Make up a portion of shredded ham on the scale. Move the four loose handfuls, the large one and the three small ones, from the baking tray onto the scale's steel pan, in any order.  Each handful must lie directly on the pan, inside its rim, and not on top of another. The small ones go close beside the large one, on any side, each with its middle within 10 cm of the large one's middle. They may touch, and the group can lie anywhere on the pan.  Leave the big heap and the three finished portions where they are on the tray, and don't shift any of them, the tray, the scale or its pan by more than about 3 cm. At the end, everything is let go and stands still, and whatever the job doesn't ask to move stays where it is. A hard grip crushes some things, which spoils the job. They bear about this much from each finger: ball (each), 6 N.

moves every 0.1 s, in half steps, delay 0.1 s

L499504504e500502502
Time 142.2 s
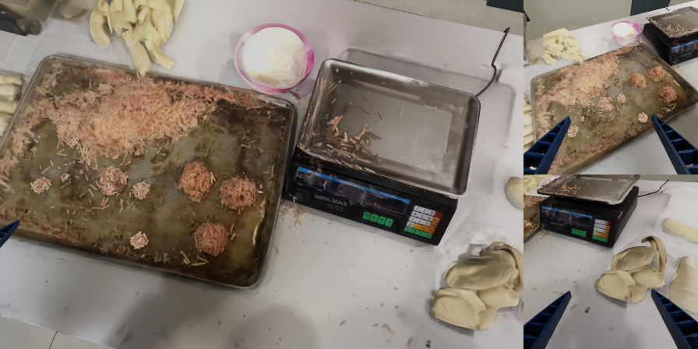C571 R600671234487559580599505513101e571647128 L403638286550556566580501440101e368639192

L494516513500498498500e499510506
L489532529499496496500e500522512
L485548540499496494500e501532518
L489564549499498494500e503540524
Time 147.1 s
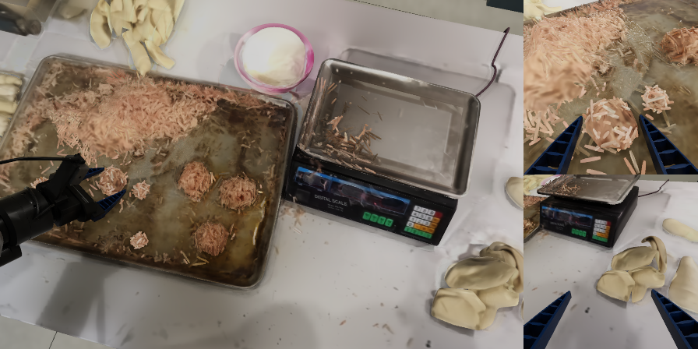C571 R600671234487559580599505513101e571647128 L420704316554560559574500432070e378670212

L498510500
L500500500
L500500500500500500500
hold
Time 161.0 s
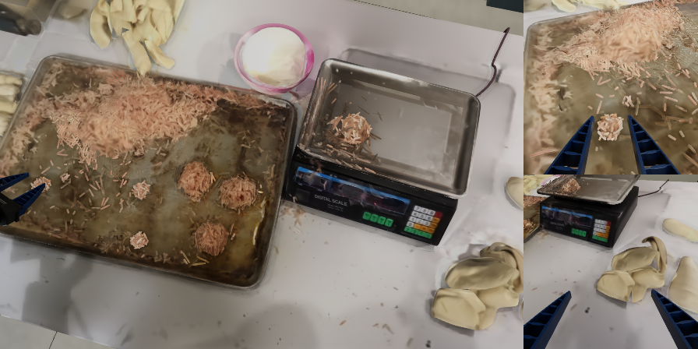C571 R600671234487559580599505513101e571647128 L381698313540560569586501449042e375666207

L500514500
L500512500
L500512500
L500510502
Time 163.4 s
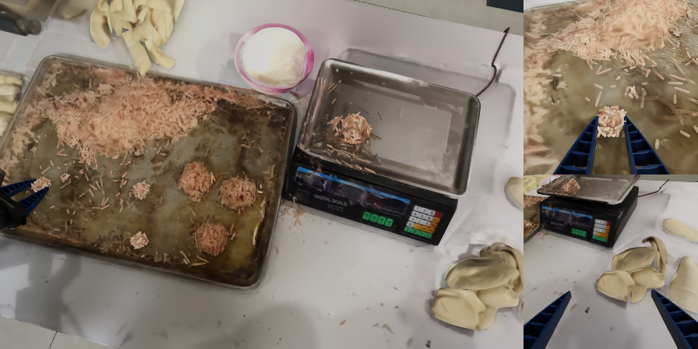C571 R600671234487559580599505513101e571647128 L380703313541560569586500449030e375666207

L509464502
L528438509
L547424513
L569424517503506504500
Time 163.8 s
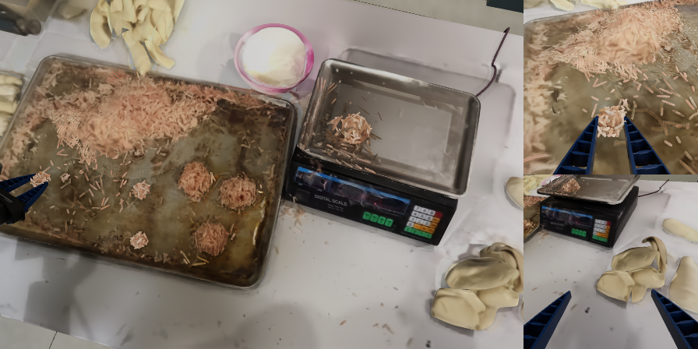C571 R600671234487559580599505513101e571647128 L386693315541560569586499450030e374663208

L579432521503510504500
L588436524500514502500
L590438525500518502500
L592440525502520502500
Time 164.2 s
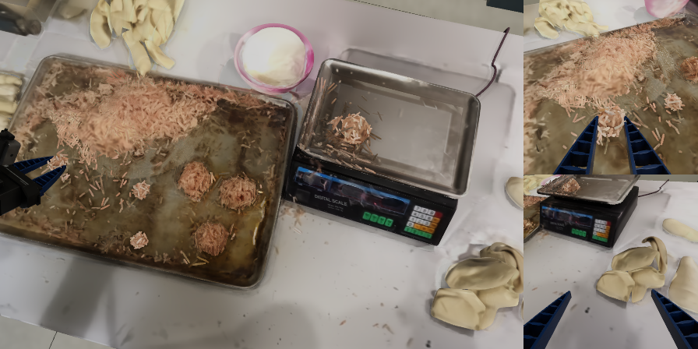C571 R600671234487559580599505513101e571647128 L406678320547560564581500441030e370656216

L592440525502520500500
L592440523500520500500
L592440523500520502500
L592440523502520502500
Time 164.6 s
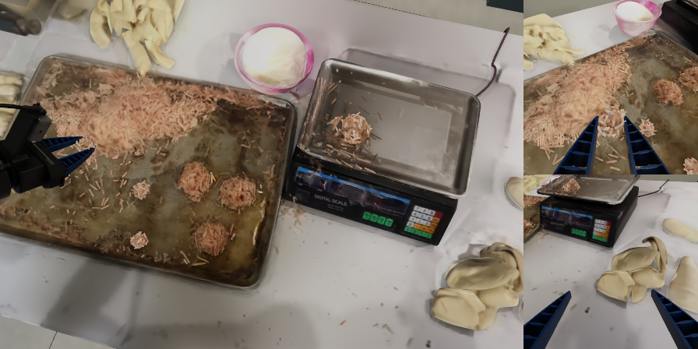C571 R600671234487559580599505513101e571647128 L423668324555561558573500432030e369649228

L592438525502520500500
L590438525500518500500
L590438525500516500500
L587440526502514500500
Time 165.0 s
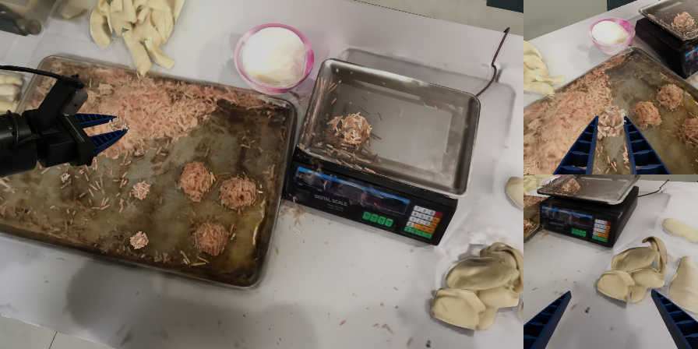C571 R600671234487559580599505513101e571647128 L444654329562561549562499422030e373638243

L582442525502512500500
L563454518502508500500
L545466512
L522482506
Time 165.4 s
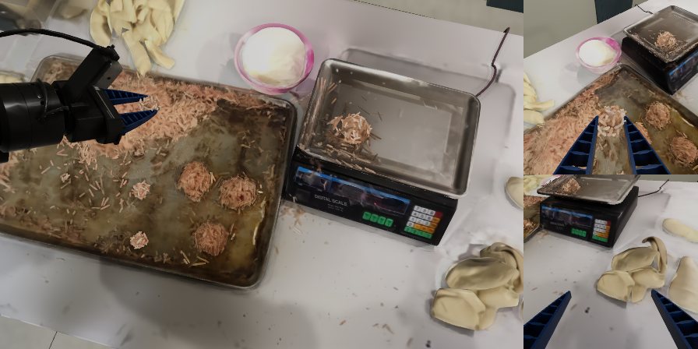C571 R600671234487559580599505513101e571647128 L455647332565560547559500419030e376632252

L507492503
hold
hold
hold
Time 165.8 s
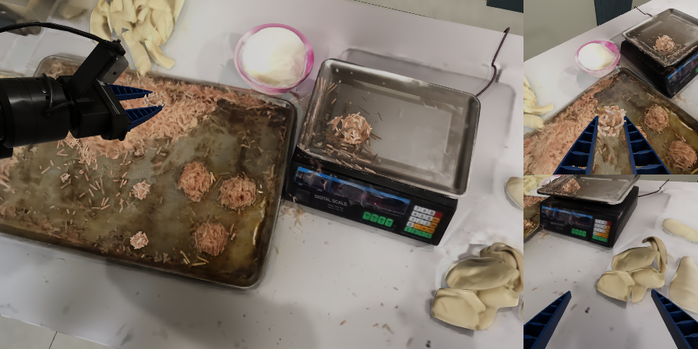C571 R600671234487559580599505513101e571647128 L456646333565560547559500419030e378632254

hold
L505506505e505506507
L526520519497498494500e519520523
L559536533492496489500e539536543
L599548540490496490500e563546563
L641554536490498492500e588546575
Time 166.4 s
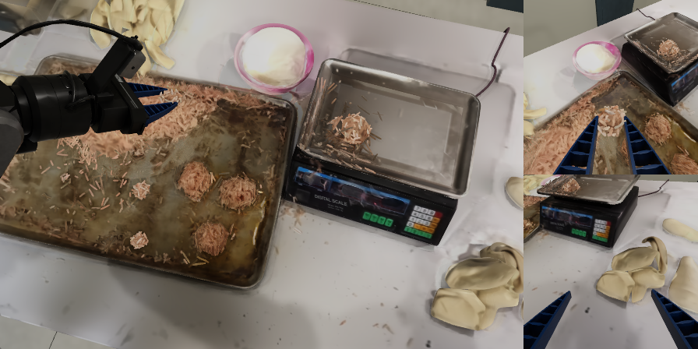C571 R600671234487559580599505513101e571647128 L467653339566559546561493421030e387637262

L678552523493504493500e611538578
L704544503496508499500e629524575
L714534481503512506500e639506565
L707520462510516508500e636494549
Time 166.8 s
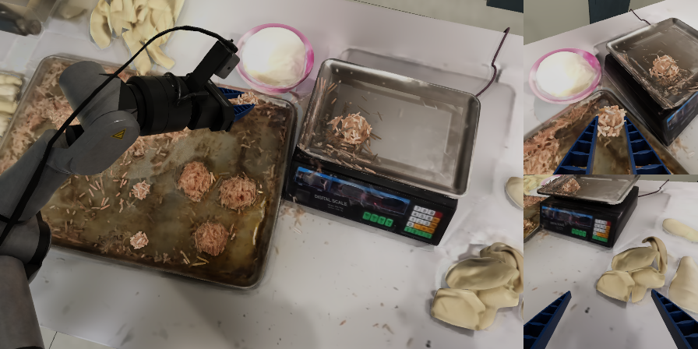C571 R600671234487559580599505513101e571647128 L506664341568560543559490420030e409643275

L678512451512514508500e620486532
L636504455514512508500e593484519
L582500470509508506500e559488509
L532498488e523494504
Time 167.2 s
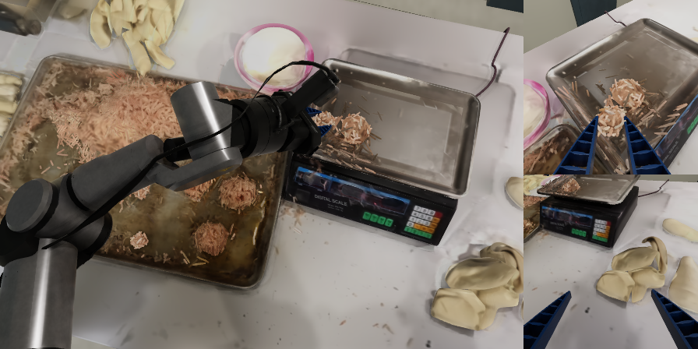C571 R600671234487559580599505513101e571647128 L534665333568560542552500415030e428641281

L506500499
hold
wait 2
L498508500
L500518500
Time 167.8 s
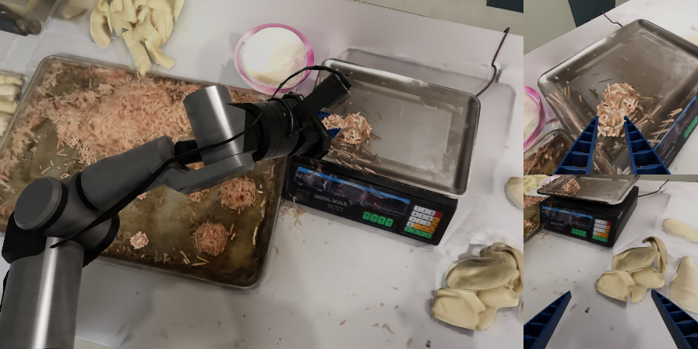C571 R600671234487559580599505513101e571647128 L535666333568560542553500415030e430641281

L500522498
L502520498
L502518498
L502516498
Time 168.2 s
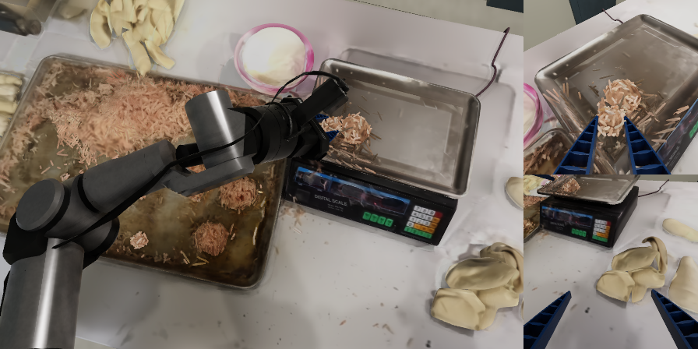C571 R600671234487559580599505513101e571647128 L535670333568560542553500415030e430643280

L502514498
L502514498
L502514498
L501512496
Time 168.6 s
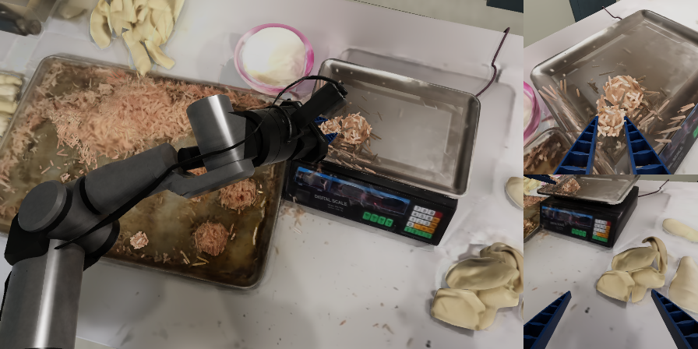C571 R600671234487559580599505513101e571647128 L535673333568560542553500415030e430644280

L501508496
L502508498
L502508498
L502510498
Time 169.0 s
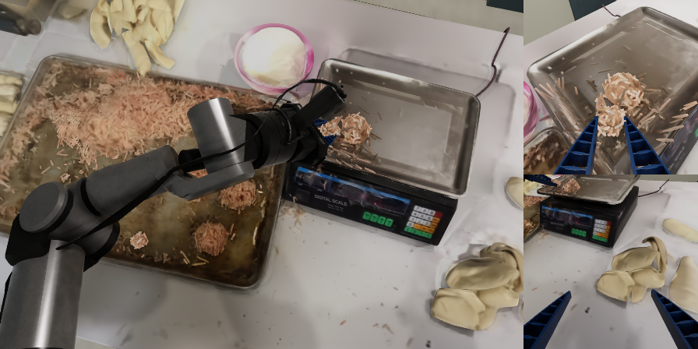C571 R600671234487559580599505513101e571647128 L535674333568560542553500415030e430645280

L500510498
L502510498
L502510498
L502510498
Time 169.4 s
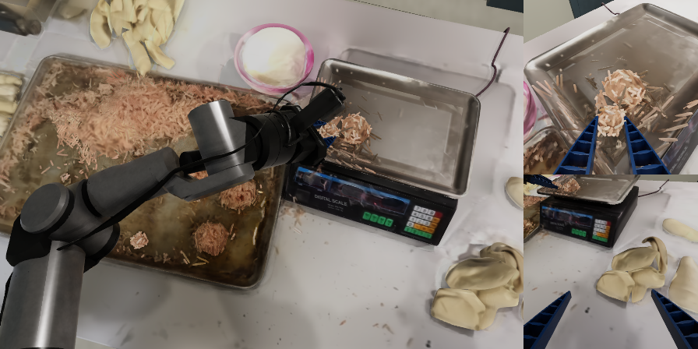C571 R600671234487559580599505513101e571647128 L535676333568560542553500415030e429646280

L500510498
L502508498
L502504498
hold
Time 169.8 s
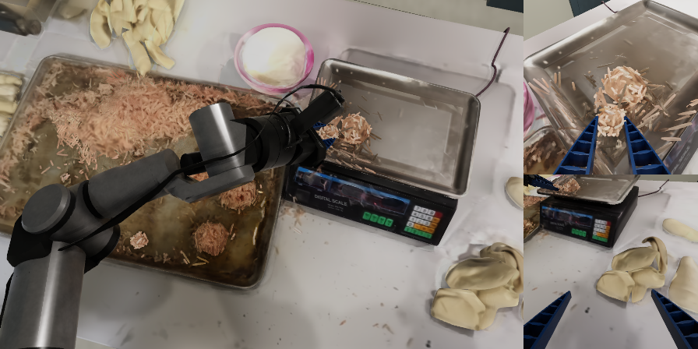C571 R600671234487559580599505513101e571647128 L535677333568560542553500415030e429647279

hold
hold
L500500500502500500514
L500498500502500500514
L500488498500500500508
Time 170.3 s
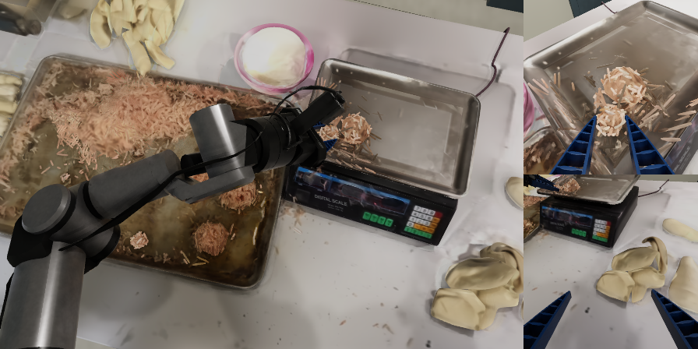C571 R600671234487559580599505513101e571647128 L535677333568560542553500415042e429646280

L498478500
L494456501
L488444502
L466436503
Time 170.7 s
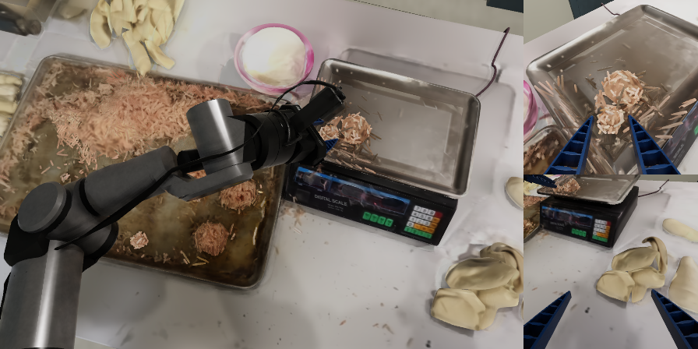C571 R600671234487559580599505513101e571647128 L533669332568561542552500415043e426643280

L445436502502496498500
L427438504502494500500
L418442500500494500500
L419446501502494500505
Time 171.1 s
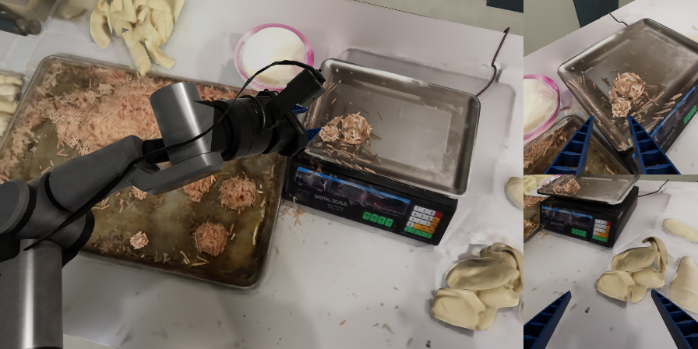C571 R600671234487559580599505513101e571647128 L520659332567561544555500416043e418638279

L423450503502494500505
L445466500
L462474501
L482488499
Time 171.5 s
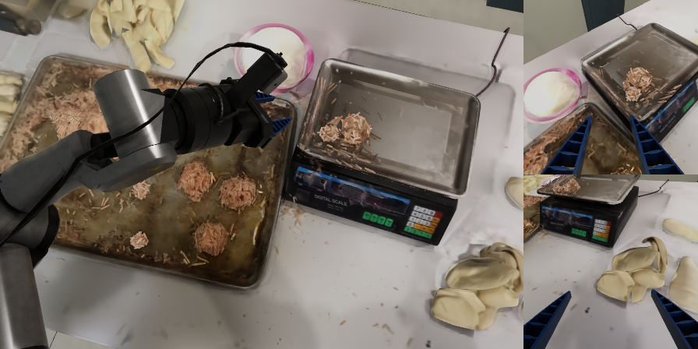C571 R600671234487559580599505513101e571647128 L508651332566560545557500418047e409634277

L492494502
hold
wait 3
L498502500e498504498
L493510497498502498500e493514495
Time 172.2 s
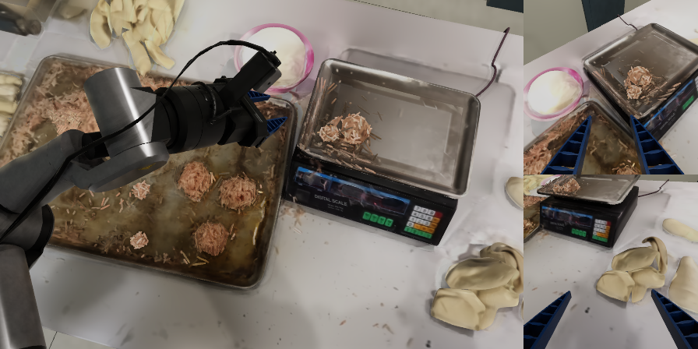C571 R600671234487559580599505513101e571647128 L507651332566560546557500418047e408635277

L487524494495504497500e486526492
L480536490493504495500e479540486
L471544487493506493500e473552479
L462550485493506493500e468560470
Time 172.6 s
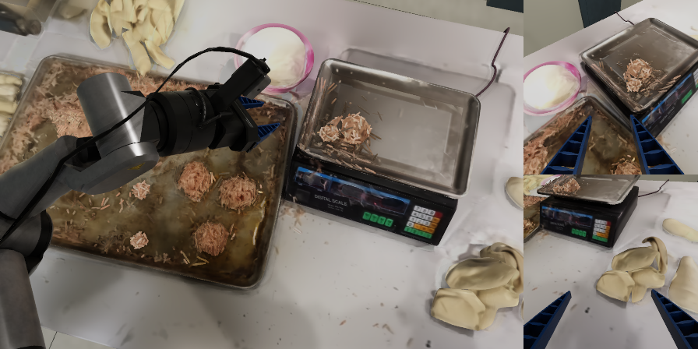C571 R600671234487559580599505513101e571647128 L502658330569560540553495416047e403643273

L450556485492504491500e462564461
L442560485492502491500e456566451
L430562485494498491500e454566440
L419560483496498491500e452564430
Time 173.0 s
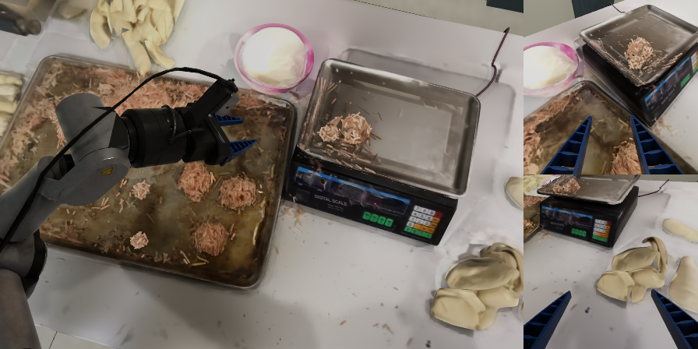C571 R600671234487559580599505513101e571647128 L489670327573557537551489415047e394656262

L409560481497496493500e450558420
L402560480499492496500e453550413
L398558477502490498500e453542407
L393554474502490500500e457530404
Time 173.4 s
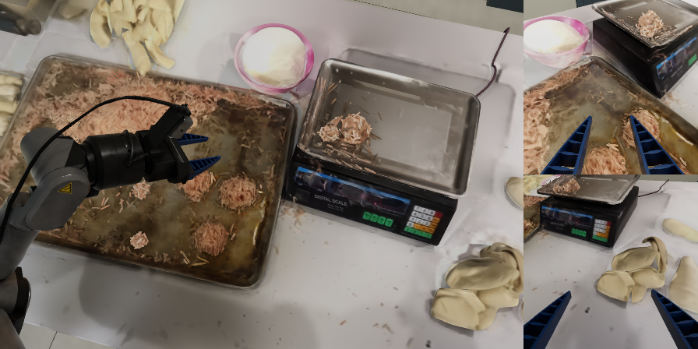C571 R600671234487559580599505513101e571647128 L469682322573555541554489417047e385665245

L393548472503488504500e461520406
L396544469503488507500e466510407
L402538466504490509500e471502412
L410532467504492509500e477496421
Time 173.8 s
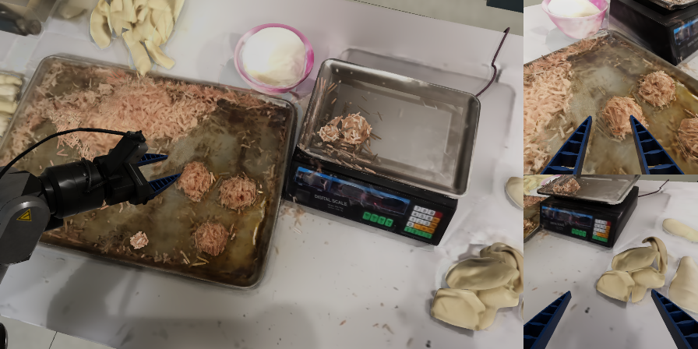C571 R600671234487559580599505513101e571647128 L448690316567558547560495420047e378667228

L423524470503492507500e480494430
L438518473502492508500e487492443
L455512480501496506500e490492459
L473508487e495494476
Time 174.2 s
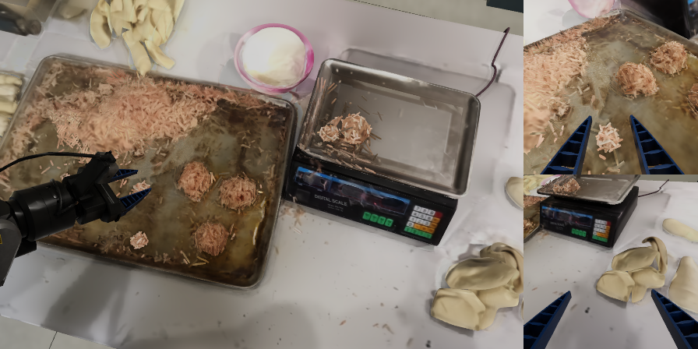C571 R600671234487559580599505513101e571647128 L437693311562560550563500422047e375666218

L487504496e498498490
L496502501
hold
hold
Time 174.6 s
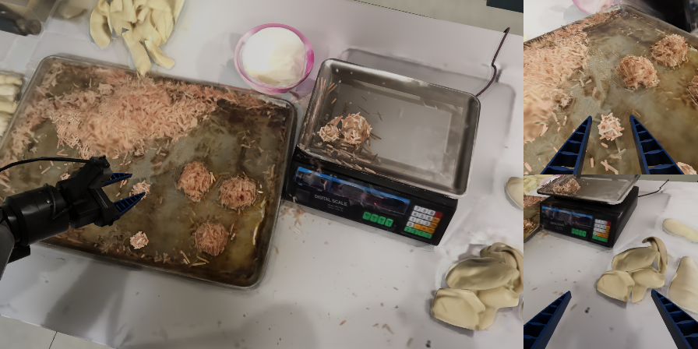C571 R600671234487559580599505513101e571647128 L436694311562560550563500422047e375666216

hold
L498508502500498502495
L498516502500498502495
L502518498500500500495
L502516498
L500516500
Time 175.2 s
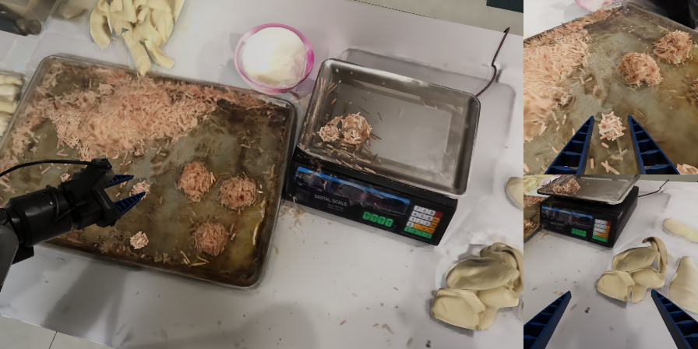C571 R600671234487559580599505513101e571647128 L436697311561560551564501423041e375667215

L500516500
L500514500
L500512500
L498512500
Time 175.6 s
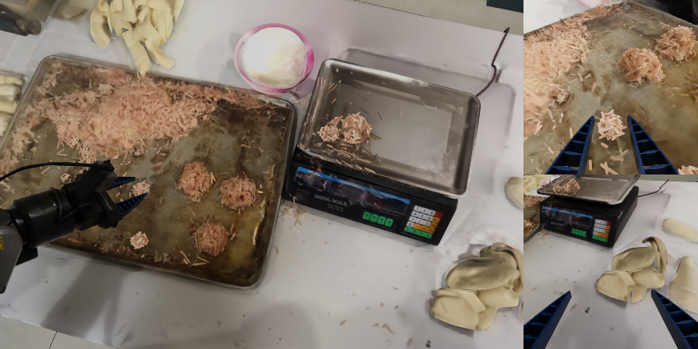C571 R600671234487559580599505513101e571647128 L436699311561560551564501423041e376668215

L498512500
L500512500
L500510500
L500510500
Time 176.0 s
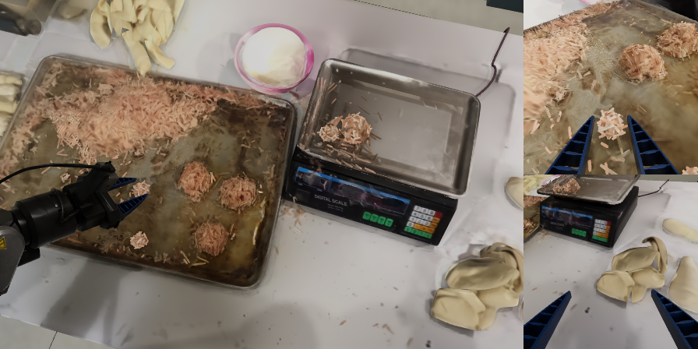C571 R600671234487559580599505513101e571647128 L436701311561560551564500423041e377668214

L500512500
L500512500
L500510500
L500510500
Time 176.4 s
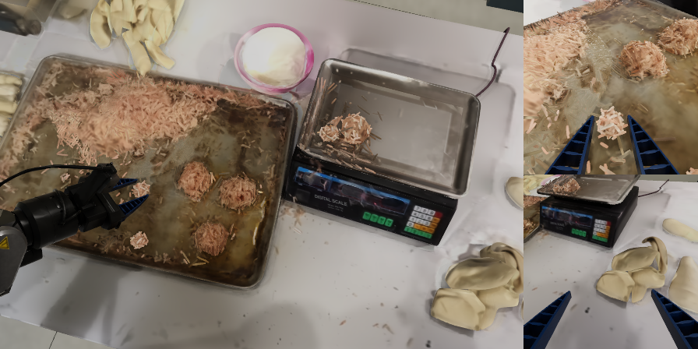C571 R600671234487559580599505513101e571647128 L436702311561560551564500423041e377669214

L500510500
L498508500500500500495
L498504500500500500495
L500504498500500500495
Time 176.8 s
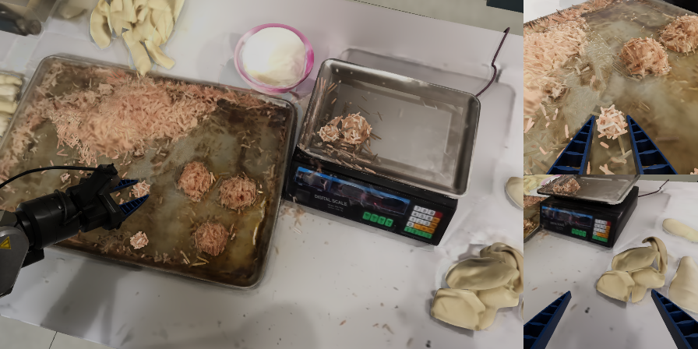C571 R600671234487559580599505513101e571647128 L436703311561560551564501423037e377669214

L502502498500500498495
L502502500498500498495
L500502500498500500495
L500500500500500500495
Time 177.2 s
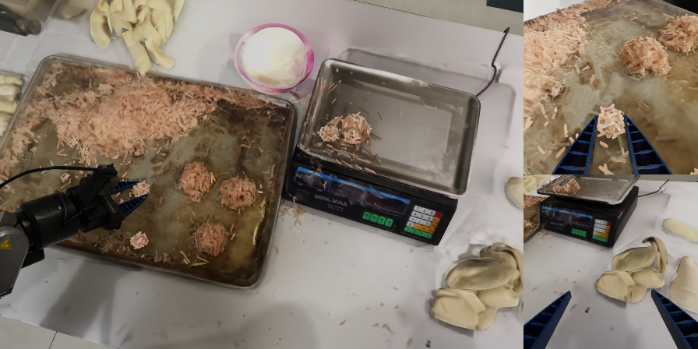C571 R600671234487559580599505513101e571647128 L436704311562560551564500423030e377669214

L500500500500500500495
L500500500500500500495
L500500500500500500495
L500500500500500500495
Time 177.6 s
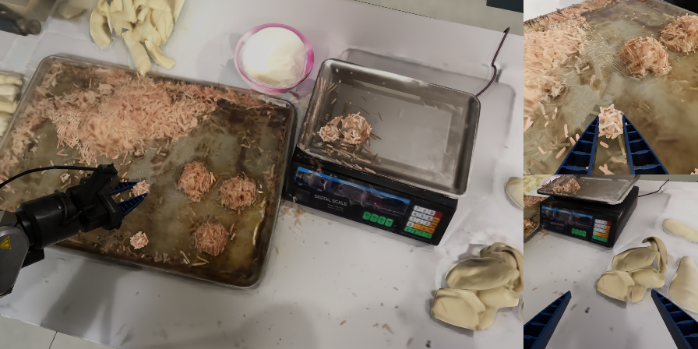C571 R600671234487559580599505513101e571647128 L436704311562560551564500423027e377669214

L504482501500500500495
L507466503500500500508
L527438513
L547424520
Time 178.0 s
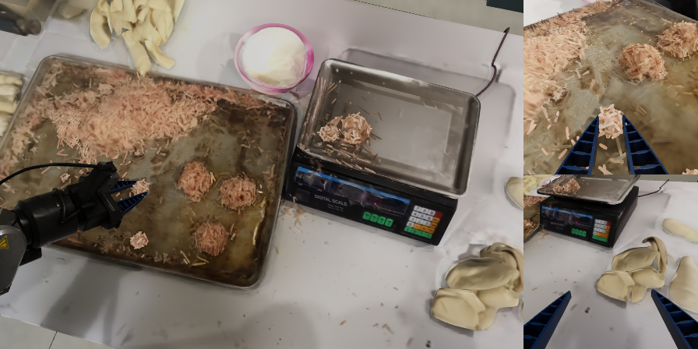C571 R600671234487559580599505513101e571647128 L439696312561560551565499424027e376666220

L567422528
L579430530
L587434530502506502500
L588436532502506502500
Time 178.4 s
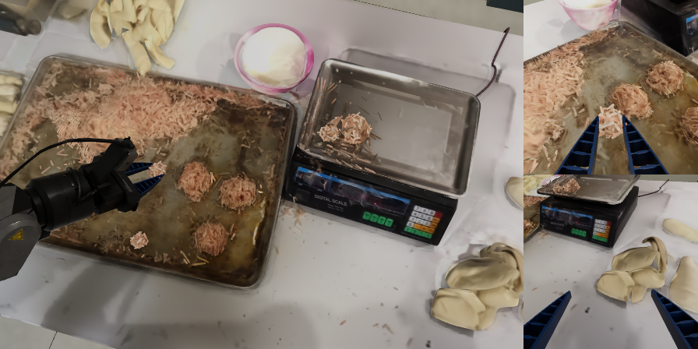C571 R600671234487559580599505513101e571647128 L453683317562561550564499423027e377662233

L588438534
L588438536504504499500
L590436533504506499500
L588438534
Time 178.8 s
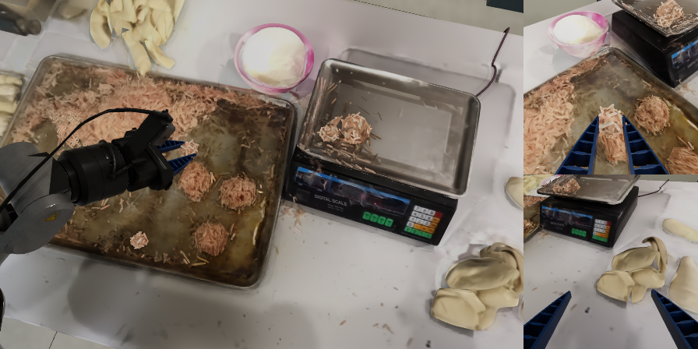C571 R600671234487559580599505513101e571647128 L470672324563560549562499422027e384657252

L590436533502504500500
L590436533502506500500
L590436533e567446573
L590438533e569438564
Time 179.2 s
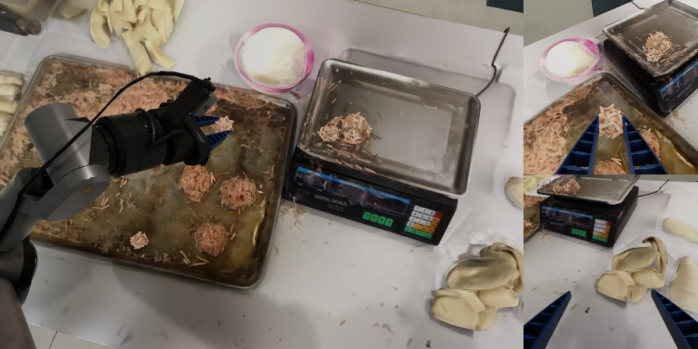C571 R600671234487559580599505513101e571647128 L488660331564560548560499420027e398649268

L588438532502504502500
L590438532
L587438530
L583442527500504500500e575440530
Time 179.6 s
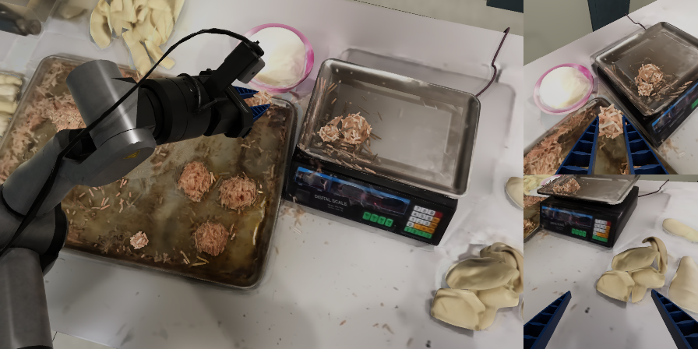C571 R600671234487559580599505513101e571647128 L508647338564561547559500419027e414638278

L561456521e550446519
L542468516
L522486508
L508494500
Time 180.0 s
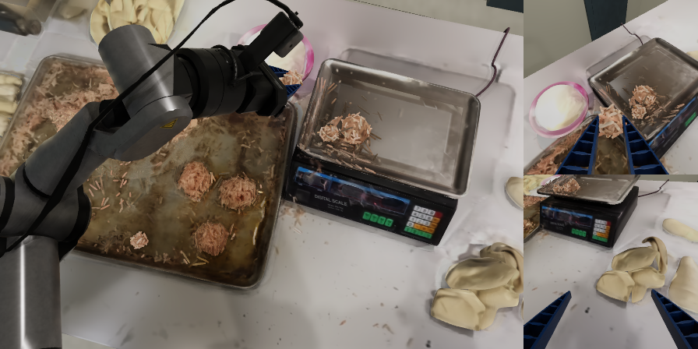C571 R600671234487559580599505513101e571647128 L515641341565561546558500419027e422632281

hold
hold
L509506502e504502501
L534528510498504498500e519506502
L564556516495508497500e540510505
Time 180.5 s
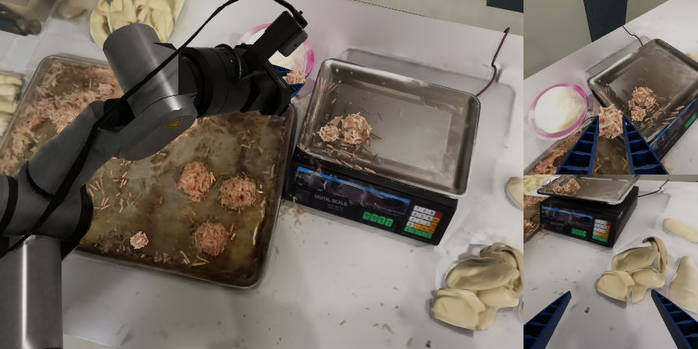C571 R600671234487559580599505513101e571647128 L518643342566560545557500418027e426632281

L579580521493508497500e554512504
L584590524496508499500e564510502
L577592528e565510500
L562582527503502504500e560508496
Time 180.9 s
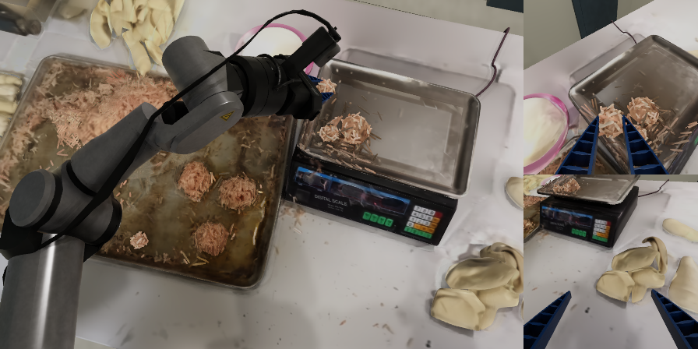C571 R600671234487559580599505513101e571647128 L536663348569560540552497415027e437634282

L543564524507500503500e548506495
L525538515e530504496
L509516506e514502497
L504500501
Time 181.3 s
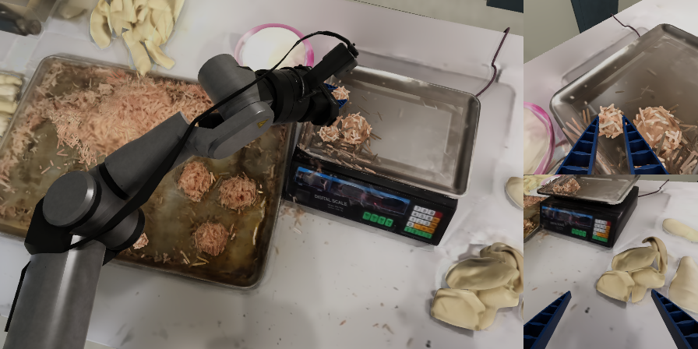C571 R600671234487559580599505513101e571647128 L541670350568560542553500415027e443635281

L502496502
hold
hold
hold
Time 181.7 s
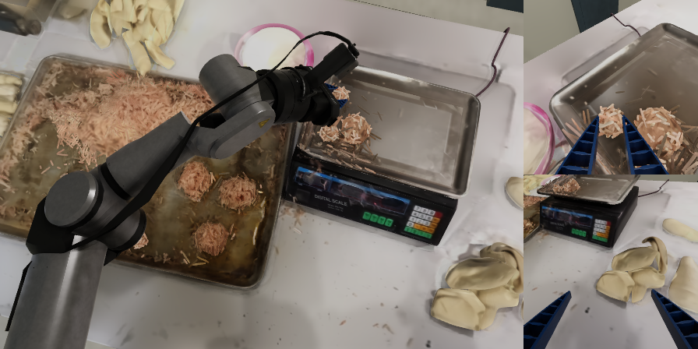C571 R600671234487559580599505513101e571647128 L541670350568560542553500415027e443635281

hold
L500504500
L500510500
L500516500
L500516498
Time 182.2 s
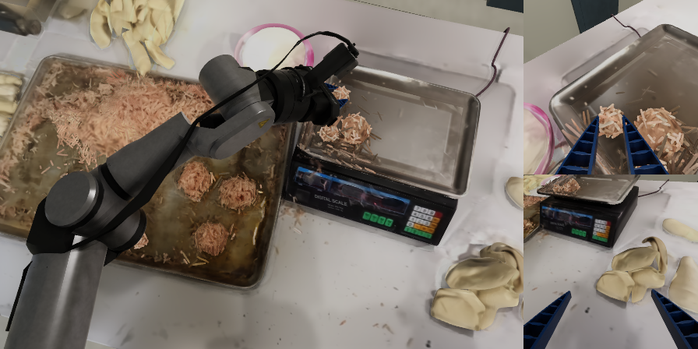C571 R600671234487559580599505513101e571647128 L541671351569560542553499415027e443636281

L498516498
L500514498
L500512500
L500512500
